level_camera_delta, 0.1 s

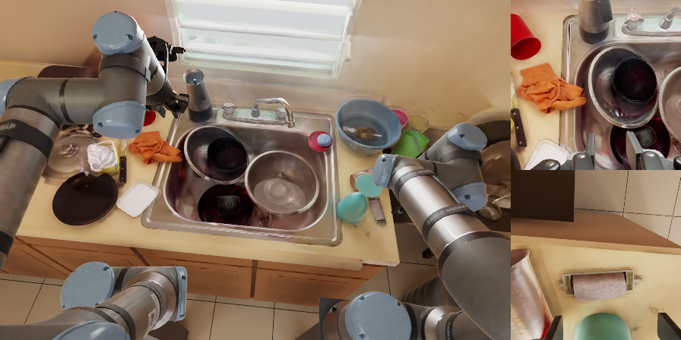R 433 834 447, -17 98 1, 0 1 -100, 83. L -204 598 566, 3 94 34, 100 -1 -8, 31. Camera 1070, 2 83 55, 100 -3 0

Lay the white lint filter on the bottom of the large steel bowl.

R500528502500500500500 L500500500500500500501
